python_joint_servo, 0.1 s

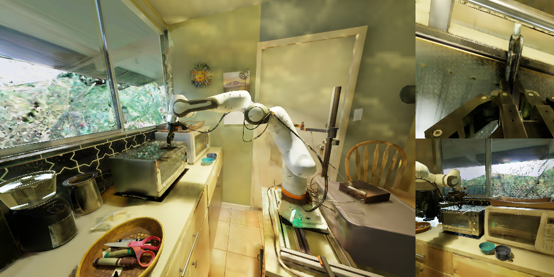R joints 2 26 2 -70 5 112 -24, 757 75 497, 24 12 -96, -43 90 0, 11. Camera 197 759 733, 36 -91 -22, -93 -36 -3
arm.servo_j([0.040, 0.451, 0.036, -1.222, 0.091, 1.946, -0.412])
arm.gripper.move(0.011)

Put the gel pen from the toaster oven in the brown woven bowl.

arm.servo_j([0.043, 0.456, 0.034, -1.207, 0.082, 1.931, -0.409])
arm.gripper.move(0.000)
